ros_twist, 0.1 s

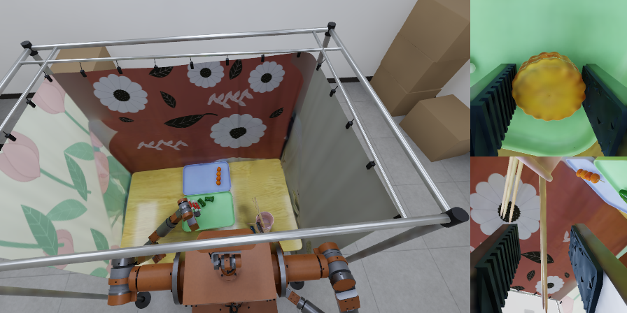R 235 -134 143, 96 27 2, -21 76 -62, 32. L 321 210 22, 0 0 -100, -92 -40 0, 38. Camera -95 -21 1298, 55 -2 -83, -6 -100 -1

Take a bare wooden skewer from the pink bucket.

right_twist: {linear: {x: 0.011, y: -0.005, z: -0.003}, angular: {x: 0.00, y: 0.00, z: 0.00}}
right_gripper: {position: 0.030}
left_twist: {linear: {x: 0.002, y: 0.010, z: 0.125}, angular: {x: 0.04, y: 0.01, z: -0.02}}
left_gripper: {position: 0.000}
